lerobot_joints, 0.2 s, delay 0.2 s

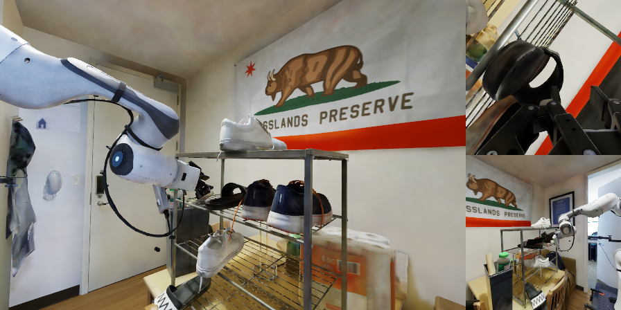R joints 20 -11 -13 -128 129 162 -83, 645 77 513, 89 37 -25, -3 61 79, 40. Camera 257 -506 601, 66 75 3, 75 -66 2
{"j1.pos": 20.2, "j2.pos": -11.2, "j3.pos": -13.3, "j4.pos": -128.2, "j5.pos": 128.7, "j6.pos": 162.0, "j7.pos": -82.5, "grip.pos": 45}

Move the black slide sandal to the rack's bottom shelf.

{"j1.pos": 19.6, "j2.pos": -10.4, "j3.pos": -12.7, "j4.pos": -126.9, "j5.pos": 130.0, "j6.pos": 162.8, "j7.pos": -84.2, "grip.pos": 45}
